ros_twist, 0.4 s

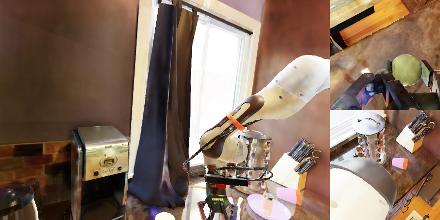R 342 178 93, -48 32 -81, 56 83 -1, 45. Camera 50 619 538, 84 -54 -10, -54 -84 8

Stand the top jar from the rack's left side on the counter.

twist: {linear: {x: -0.001, y: -0.001, z: -0.001}, angular: {x: 0.00, y: 0.00, z: 0.00}}
gripper: {position: 0.004}
